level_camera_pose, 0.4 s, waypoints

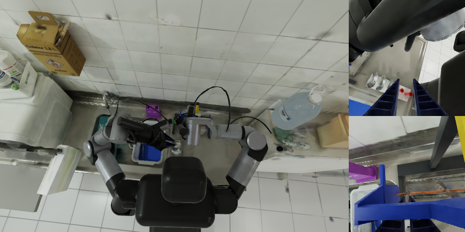R 69 1001 363, -8 84 54, 96 21 -18, 9. L 2 841 191, 78 62 -7, 21 -36 -91, 25. Camera 1326, 1 93 37, 100 -1 0
R517750341492584554596521482009 L501710298578562493521464409025

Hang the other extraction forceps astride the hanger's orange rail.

R518751341496584553597516482000 L501710298578562493522464409026
